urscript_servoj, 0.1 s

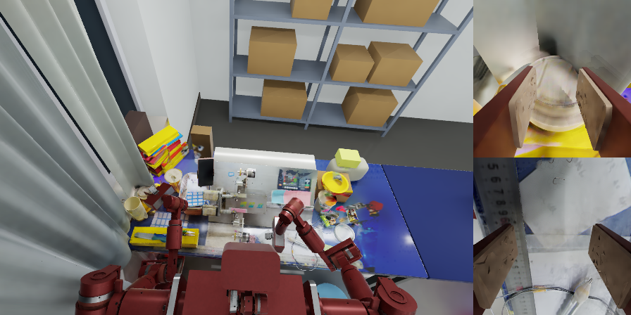R joints 145 -85 -130 -87 43 124 -36, 338 -167 56, 0 1 -100, 100 -6 0, 49. L joints 52 99 81 68 69 -65 120, 565 508 103, 46 80 -38, 86 -50 0, 27. Camera -66 37 1179, 64 0 -77, 4 -100 3
servoj([2.5230, -1.4810, -2.2731, -1.5234, 0.7519, 2.1593, -0.6254]) # right
rq_move(86) # right
servoj([0.9111, 1.7229, 1.4161, 1.1876, 1.2051, -1.1405, 2.0864]) # left
rq_move(163) # left

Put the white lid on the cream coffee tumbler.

rq_move(90) # right
servoj([0.9023, 1.7032, 1.4108, 1.1323, 1.2056, -1.1198, 2.0408]) # left
rq_move(173) # left
